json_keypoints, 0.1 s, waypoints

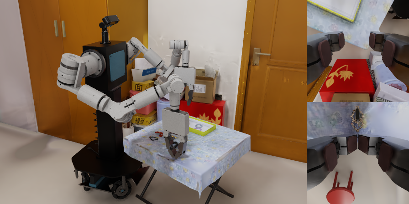R 584 -307 28, 5 1 -100, 91 -42 4, 13. L 457 340 111, 0 0 -100, -100 2 0, 71. Camera 946 -1676 873, -32 88 -34, 94 34 0
{"right": {"points": [577.5, -308.0, 148.2, 569.0, -300.4, 27.6, 598.5, -313.9, 29.1]}, "left": {"points": [457.6, 340.4, 230.9, 412.0, 341.0, 110.9, 503.0, 339.1, 110.8]}}

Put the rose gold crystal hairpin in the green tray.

{"right": {"points": [578.3, -305.8, 148.6, 569.6, -298.3, 28.1, 598.8, -311.6, 29.5]}, "left": {"points": [459.6, 338.0, 232.1, 414.3, 339.0, 112.0, 505.0, 336.6, 112.1]}}
